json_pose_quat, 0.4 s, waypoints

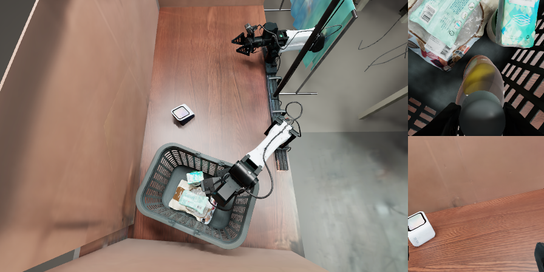R 243 -213 201, 99 17 -3, 15 -94 -31, 99. L 359 551 224, 31 -1 -95, 24 -97 9, 30. Camera 411 651 1072, 1 -35 -94, -100 0 -1
{"right": {"position": [0.243, -0.213, 0.201], "rotation": [0.169, -0.715, 0.054, -0.677], "gripper": 0.099}, "left": {"position": [0.359, 0.551, 0.224], "rotation": [0.025, 0.980, 0.126, 0.153], "gripper": 0.030}}

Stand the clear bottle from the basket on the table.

{"left": {"position": [0.334, 0.523, 0.367], "rotation": [-0.059, 0.929, 0.192, 0.311], "gripper": 0.024}}
